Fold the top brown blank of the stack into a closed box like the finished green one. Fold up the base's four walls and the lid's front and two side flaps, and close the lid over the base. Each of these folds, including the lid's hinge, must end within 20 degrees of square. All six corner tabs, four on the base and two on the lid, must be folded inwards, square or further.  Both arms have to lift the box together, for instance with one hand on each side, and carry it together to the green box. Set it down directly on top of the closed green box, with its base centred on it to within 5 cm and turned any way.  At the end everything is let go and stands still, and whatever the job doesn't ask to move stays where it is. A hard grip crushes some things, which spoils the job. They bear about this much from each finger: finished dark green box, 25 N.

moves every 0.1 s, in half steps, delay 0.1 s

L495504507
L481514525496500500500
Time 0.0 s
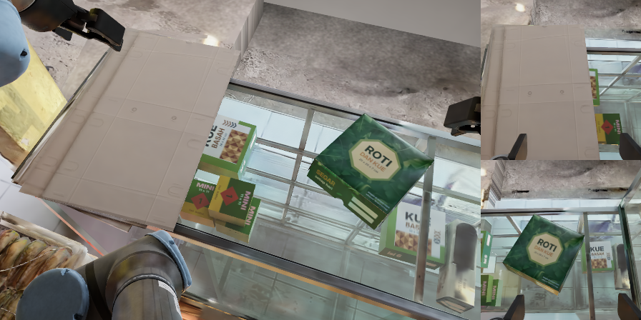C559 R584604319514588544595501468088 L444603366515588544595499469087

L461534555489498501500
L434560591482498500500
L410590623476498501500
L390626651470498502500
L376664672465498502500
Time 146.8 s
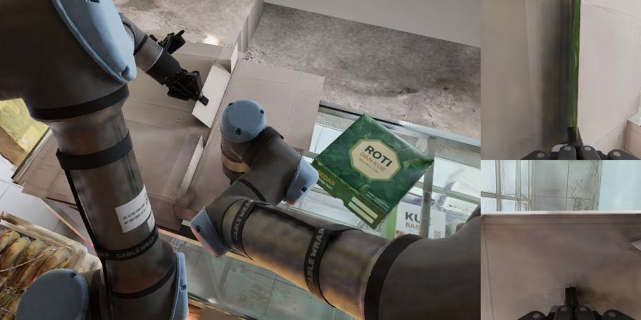C559 R499702349496599510474509404001 L478695410568571481568429481001

R498494501
R498494501
hold
hold
hold
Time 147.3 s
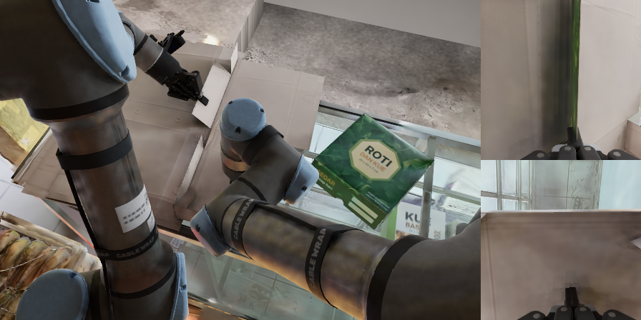C559 R498702349496599510474509404001 L478695410568571481568429481001

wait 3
R500504500
R500506500
R500508500
R502510499
R502512499
R504512498
R502510499
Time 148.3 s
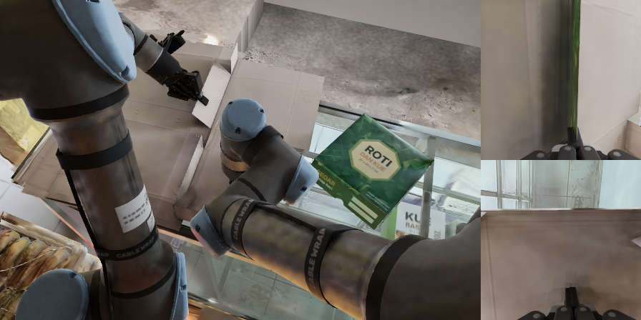C559 R498702350496599511474509404001 L478695410568571481568429481001

R502508499
R502506499
R502506499
R502504499
R502504499
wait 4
L498492496510500493498
L497482495521500483498
L496472491530502476498
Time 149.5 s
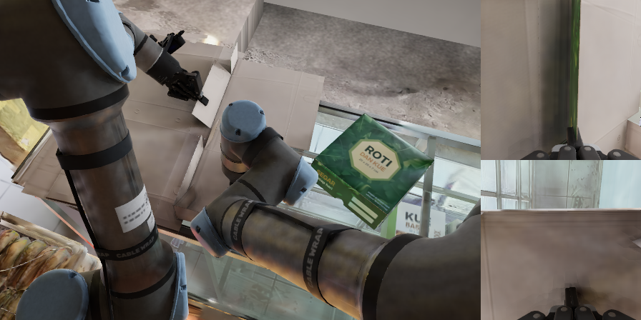C559 R498703349496599510474509404001 L478694410569570482568429480001

L495464489537502470498
L494462487538504468498
L493462486535504467498
L493464486533506468498
L493464486531506469498
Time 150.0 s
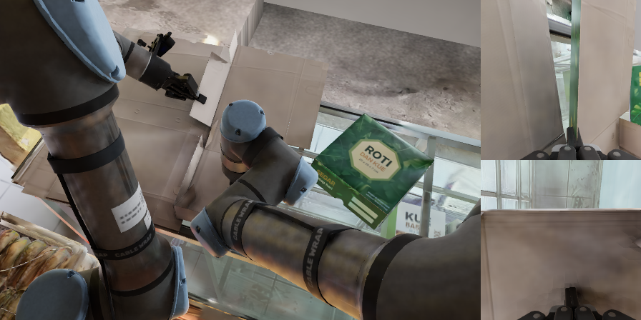C559 R498703349496599511474509404001 L477690408578562492556424467001

L493466486531508469498
L492466484531508469498
L492466484531510469498
L492466484531510469498
L493468481531510469498
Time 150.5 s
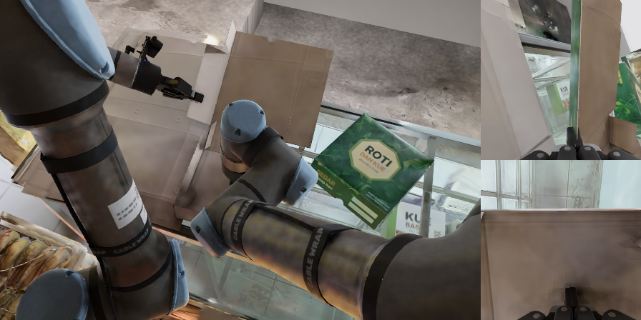C559 R498703349496599511474509404001 L476685406587549497542423452001

L493470481529510470498
L493470481530512471498
L492472479530512471498
L492474479530514471498
L491474478530514471498
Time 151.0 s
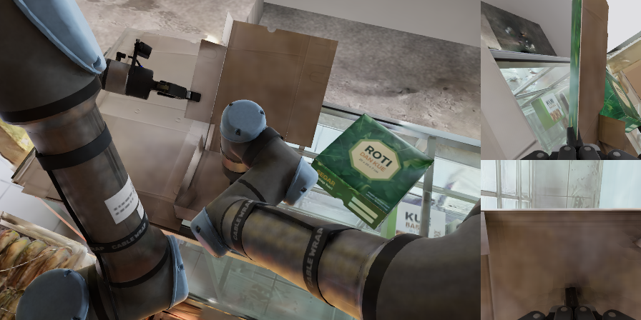C559 R498703350496599511474509404001 L475681403594535498526426438001

L491474478531514473498
L491476478531516473498
L491476478531516473498
L491478478532516475498
L490478476532518475498
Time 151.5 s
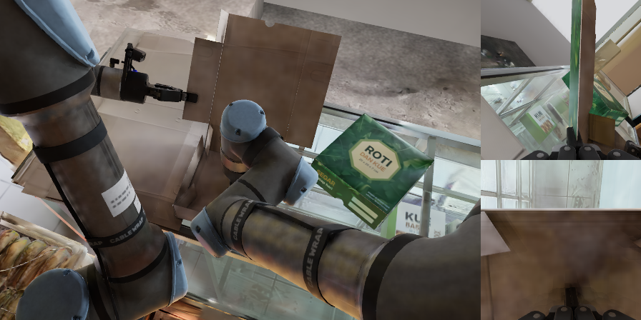C559 R498703350496599511474509404001 L474677399597522495511435425001

L490478476532518475498
L491484482524514481498
L494488487516510487498
L495492494510504493498
L497496499
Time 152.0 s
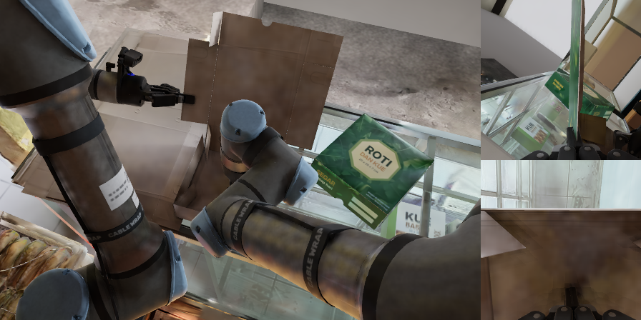C559 R498703350496599511474509404001 L473674396599512489498445416001

hold
R501502497
R501502497
R501502497
R501502497 L496496496508504494498
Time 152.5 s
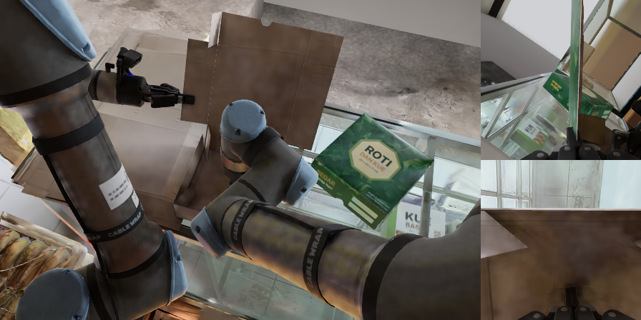C559 R498703350495599511474509404001 L473674395599511489497447415001

R501502497 L494492487517510489498
R503502496 L492488479526514485498
R503502496 L491486473531518482498
R503502496 L489484470535522480498
R503502496 L490484467537524479498
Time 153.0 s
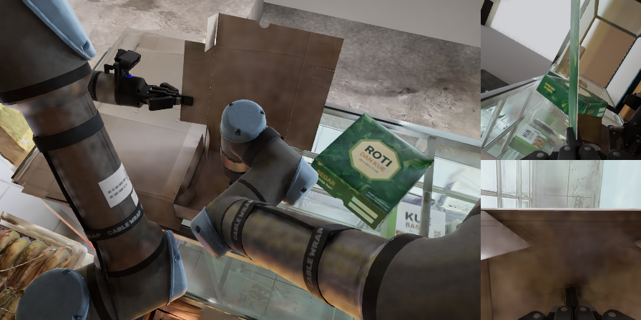C559 R498703350495599511474509404001 L472673393599507485489455411001

R503502496 L491486469535522480498
R503502496 L491486469534522483498
R503502496 L492488470532522484498
R503502496 L493490472529520486498
R503502496 L494490474525518487498
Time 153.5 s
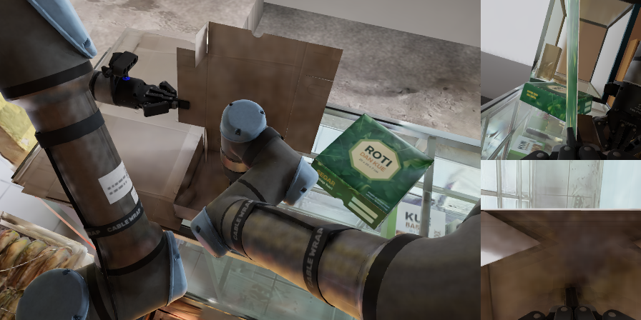C559 R498703350495599511474509404001 L471671388597502474475474407001

R503502496 L495492476523518488498
R503502496 L496494478522516491498
R503502496 L496494479521516492498
R503504496 L495496480519514493498
R503504496 L496496482517512494498
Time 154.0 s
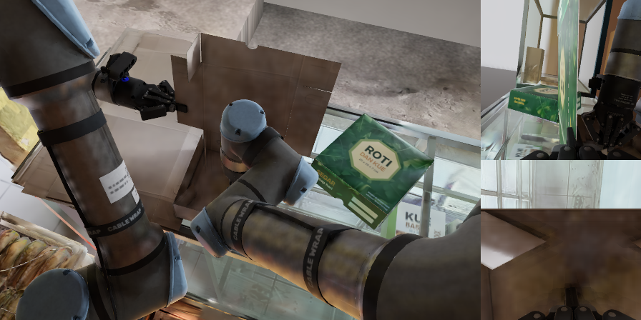C559 R498703350495599511474509404001 L470670385594500466466487407001

R503504496 L496496484515512495498
R503504496 L498496487513508496498
R503504496 L498496487512508496498
R503504496 L499498489510508497498
R503504496 L499498489510506497498
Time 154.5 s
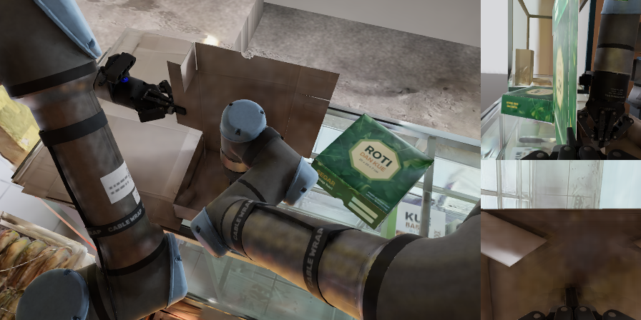C559 R498703350495599511474509404001 L469670383592501461461496408001

R503504496 L499498489510506497498
R503504496 L499498489510506497498
R503504496 L499498489510506497498
R503504496 L499496489508506498498
R503502496 L499496489508506498498
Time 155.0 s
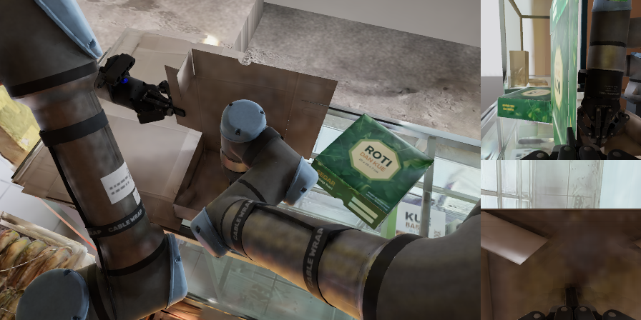C559 R498703350495599511474509404001 L469670382591501458458501409001

R503502496 L499496489508506498498
R503502496 L499496489508506498498
R503502496 L500496491510506497498
R503504496 L500496491510506497498
R503504496 L498496492508506498498
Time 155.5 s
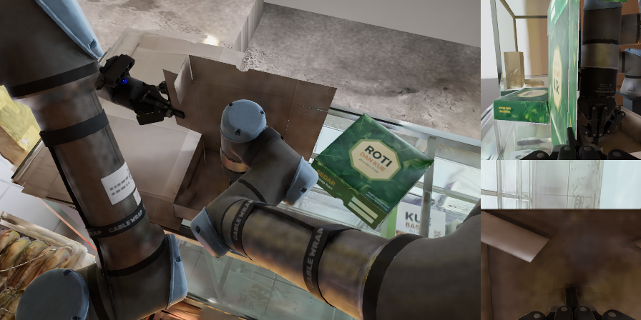C559 R498703350495599511474509404001 L469669380590502456456505410001

R503504496 L499496494506504499498
R503502496 L500496496
R503502496 L501496497
R503502496
R503504496
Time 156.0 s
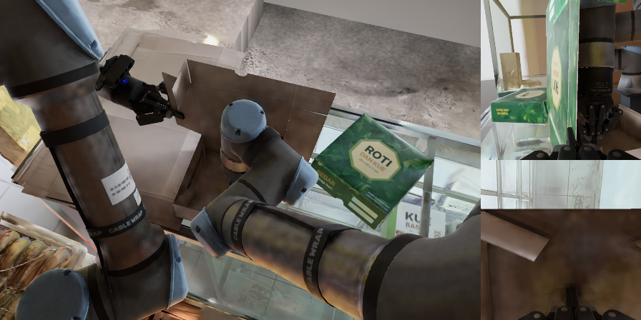C559 R498703350495599511474509404001 L468669379589503454454508411001

R503504496
R503504496
R503504496
R503504496
R503504496
R503504496
R503504496
R503502496 L500504500
R503500496 L500506500
R504488496 L500506500
R504476494 L500506500
R504466491 L500506500
R502454495 L500506500
R500448496 L500506500
R498446496 L500506500
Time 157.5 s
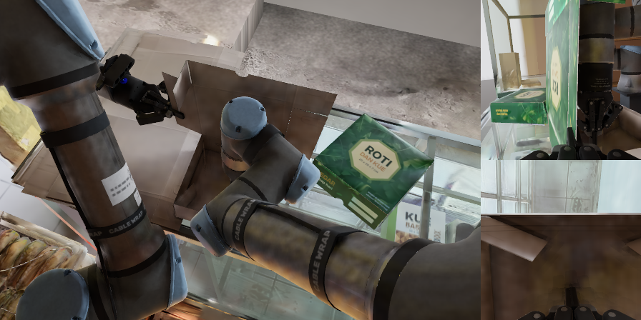C559 R499700349496599510474509404001 L469669379589503454454508411001

R498444496 L500504500
R498448496
R500446496
R499446494
R499446494
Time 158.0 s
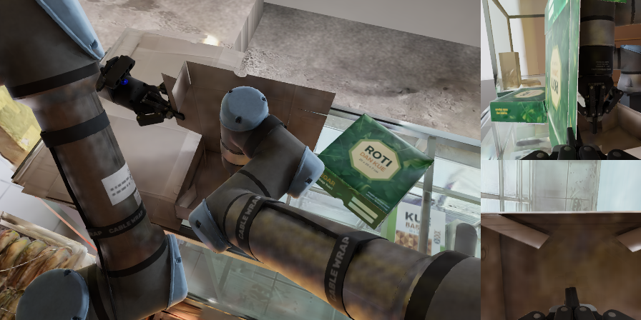C559 R499693348496599510474509404001 L469670379589503454454508411001

R499446494
R500444496
R500444496
R500444496
R500448496
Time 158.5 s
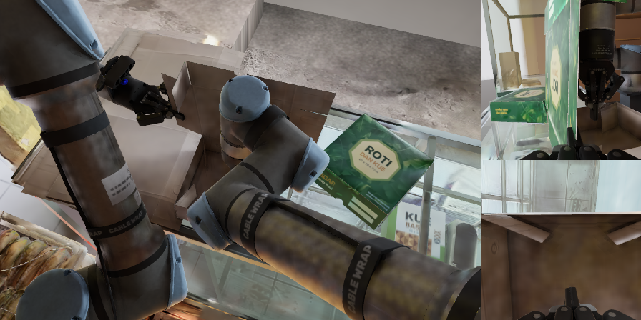C559 R499685347496599510474509404001 L469670379589503454454508411001

R506454490501502502500
R513460482
R520464477500500504500
R526470471
R527472469
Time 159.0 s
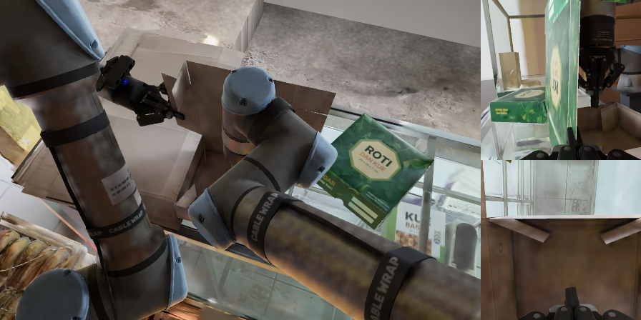C559 R500679345495599510473509404001 L469670379589503454454508411001

R531472469499500503500
R531474469
R531474469499500503500
R531474469498500505500
R531474469
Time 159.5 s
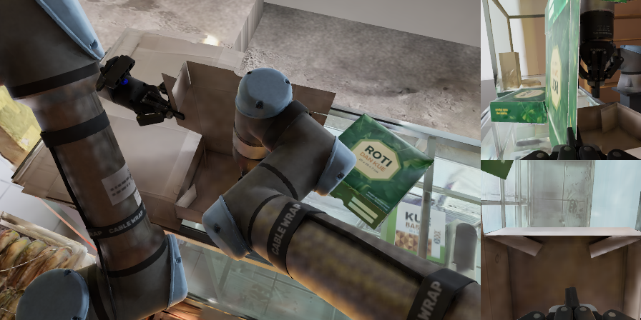C559 R505676340494599510473508404001 L469670379589503454454508411001

R531474469
R530474467
R530474467500500504500
R530474467
R531474469
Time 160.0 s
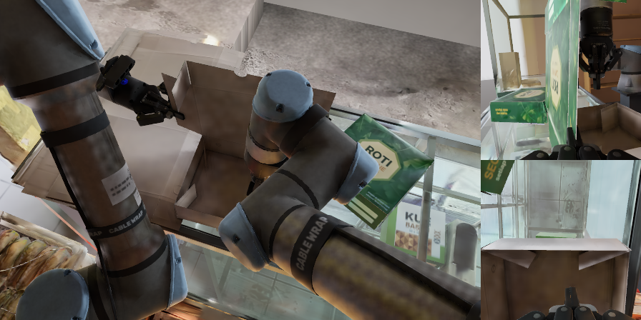C559 R509672336492599509473506404001 L469670379589503454454508411001

R533474468
R533474468499500503500
R533474468
R531474469498500505500
R530474467
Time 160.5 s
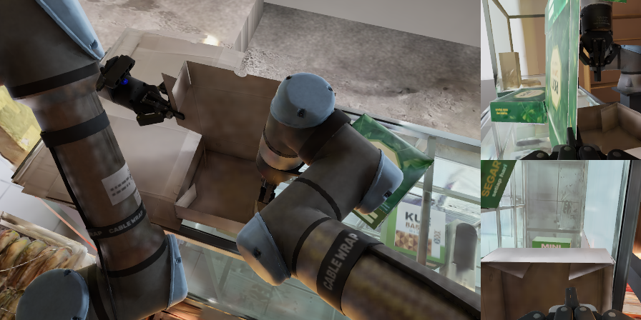C559 R514669331491599509473506404001 L469670379589503454454508411001

R530474467
R530474467 L499500498504500498498
R530474467499500503500 L497500495510500497498
R533474468 L496500493513500496498
R533474468500500504500 L497500490515500495498
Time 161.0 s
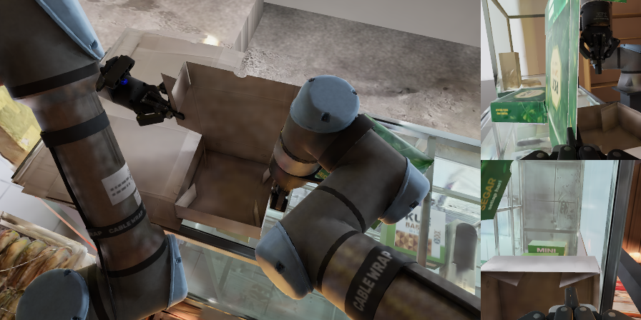C559 R519666326489599508473505404001 L469670379589503454454509412001

R533474468 L497500490518500496498
R531474469500500504500 L497500490518500496498
R530474467 L497500490518500496498
R533474472498500505500 L496500488518500496498
R535472476 L496500488518500496498
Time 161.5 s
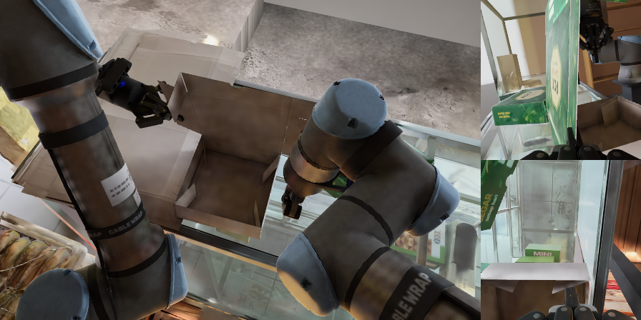C559 R523662321487599508473504404001 L468670378589505455455519413001

R537472479 L496502488518502496498
R538470483498498505500 L497502490518502496498
R539470485 L499502489517502494498
R539470485 L499502489517500494498
R539472485498500505500 L499502489517500494498
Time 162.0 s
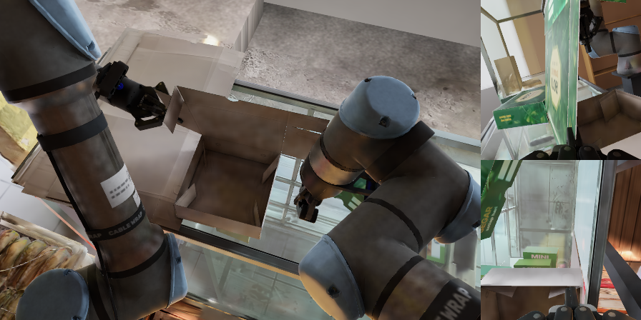C559 R529658318485599507473502404001 L468670377589507455455528415001

R539472485 L497502490518500496498
R539472485 L497502490518500496498
R539470485500500504500 L497502490518500496498
R539470485 L496502488518500496498
R539470485498500505500 L496502488518500496498
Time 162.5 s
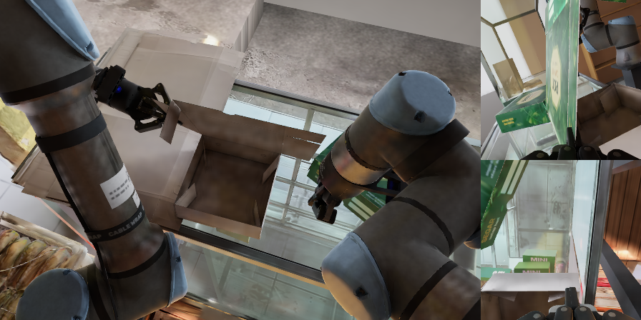C559 R535654316483598506473501404001 L467670375589509456456537418001

R539470485 L496502488518500496498
R538470486 L497502490517500494498
R529476490 L497506486527502491498
R519482493 L495508480539502489498
R510488497 L495512476549502487498
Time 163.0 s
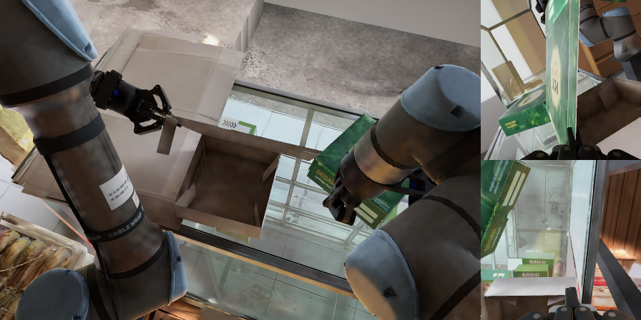C559 R540651314481598505473500404001 L467671374589511457457547423001

R505492497 L493514472555502486498
R502494499 L493518472559500484498
R500494500 L493520472561500483498
R492490506 L494516479547500486498
R486488512 L497510486531500491498
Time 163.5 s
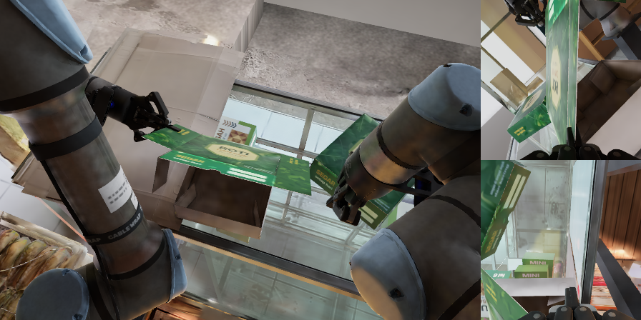C559 R541650314481598505473500404001 L466673370590516460461569440001

R479486515 L498506492518500496498
R475488517 L500502496508500498498
R475488517
R477488516
R479490513
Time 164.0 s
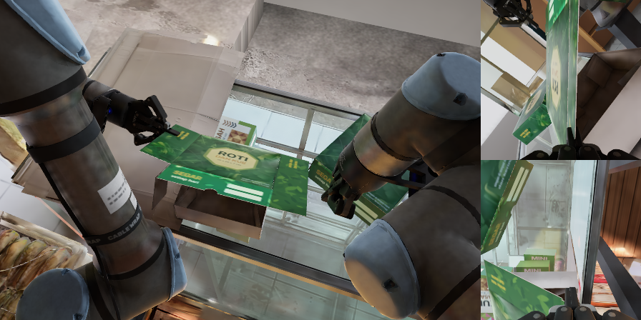C559 R538647316480598505473500404001 L465674369591517462463577447001

R481492512
R483492511
R483494511
R485494510
R485496510
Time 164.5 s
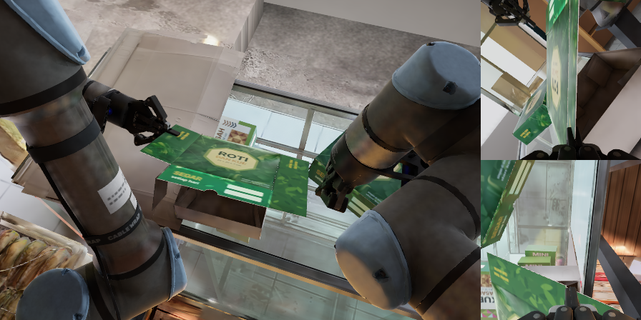C559 R536646318480598505473500404001 L465674368591517462463577448001

R487496509
R488496508
R490496507
R490498507
R492498506
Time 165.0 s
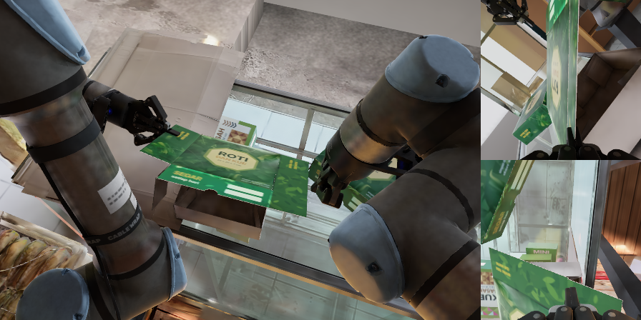C559 R534645319480598505473500404001 L465674368591517462463577447001

R492498506
R492498506
R491498504
R493498504
R493500504
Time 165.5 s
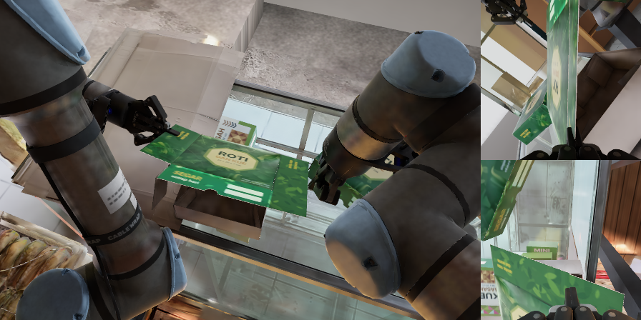C559 R533644320480598505473500404001 L465674368591517462463577447001

R493500504
R494500505
R494498505
R494498505
R493500504
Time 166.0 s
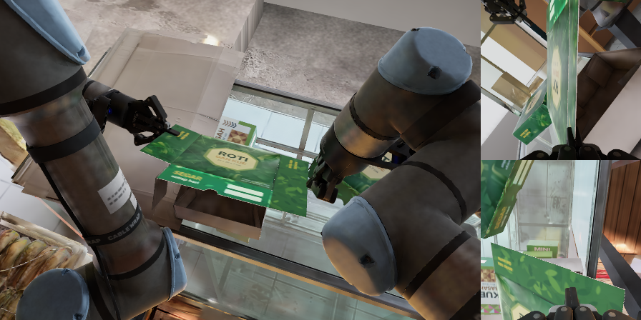C559 R532644320480598505473500404001 L465674368591517462463577447001

R495500503
R496502502
hold
hold
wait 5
R494508496
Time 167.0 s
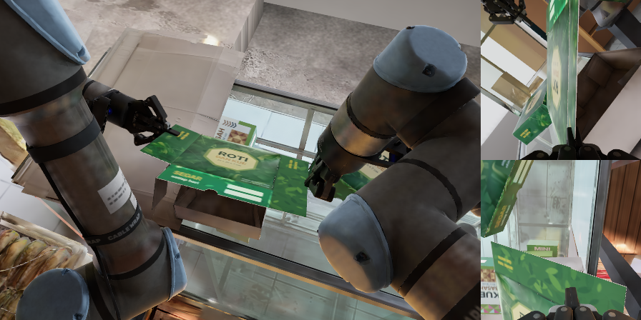C559 R531644321481598505473500404001 L465674368591517462463577447001

R487516491
R480526487
R476532483
R475536481
R476532483
R478534482
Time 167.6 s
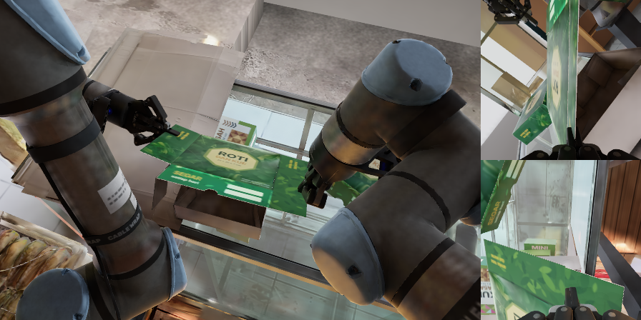C559 R528647319481598505473500404001 L465674368591517462463577447001

R479534479
R479534479
R479536477
R479536477
R479534477
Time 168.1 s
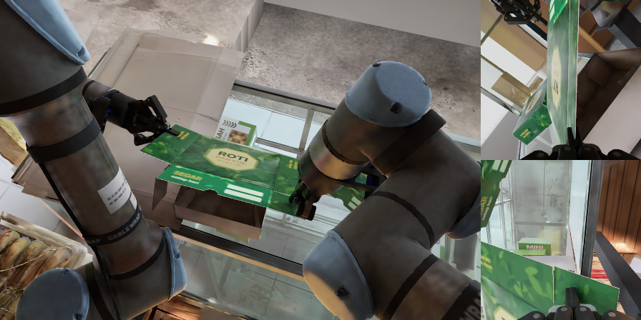C559 R525652316481598505473500404001 L465674368591517462463577447001

R476532479
R472532480
R469530482
R468530485
R469526487
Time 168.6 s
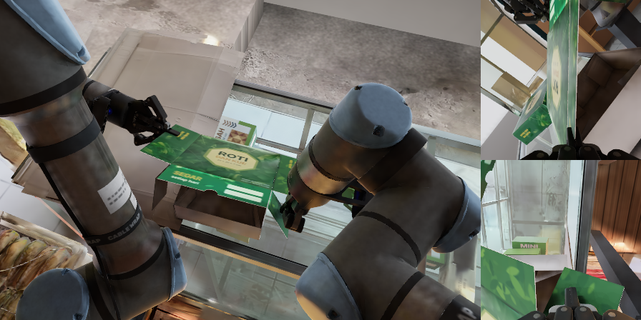C559 R521657313481598505473500404001 L465674368591517462463577447001

R470524490
R479516493
R487512496
R509488509
R530466521
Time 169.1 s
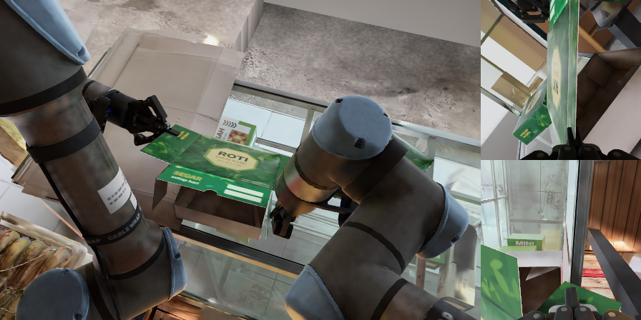C559 R517660312481598505473500404001 L465674368591517462463577447001

R536432545
R536402567
R525416559
R517438543
R510464524
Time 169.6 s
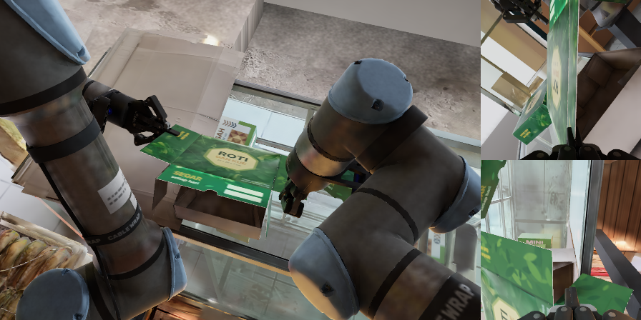C559 R521651319481598506473500404001 L465674368591517462463577447001

R505482511
R503492505
R501496502
hold
hold
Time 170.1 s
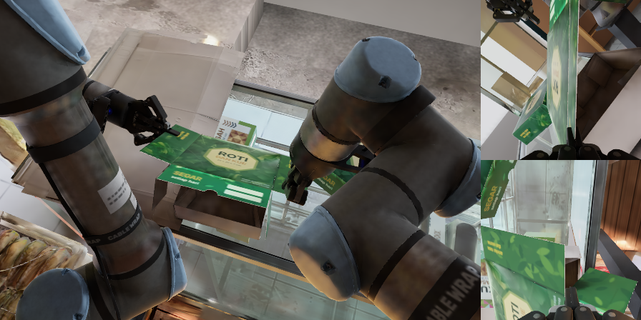C559 R522647321481598505473500404001 L465674368591517462463577447001

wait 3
R488500499
R477498498
R465498497
R457496499
R453494499
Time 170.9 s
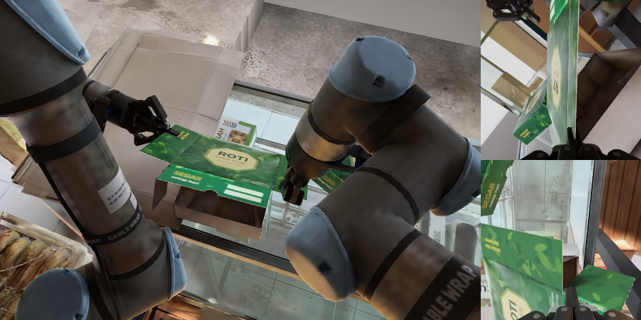C559 R519647321481598505473500404001 L465674368591517462463577447001

R451494500
R460494500
R460494500
R460494500
R455494500
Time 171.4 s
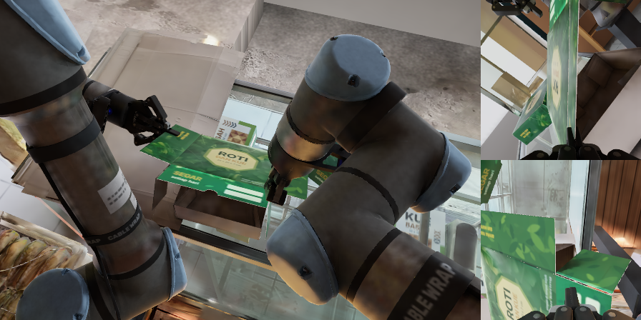C559 R513646320481598505473500404001 L465674368591517462463577447001

R453494499
R451494500
R450494498
R460496500
R470506493
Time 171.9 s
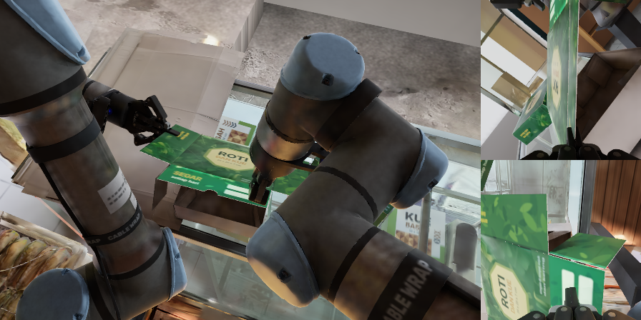C559 R506646320481598505473500404001 L465674368591517462463577447001

R479516486
R486524480
R489532474
R491534473
R491534473
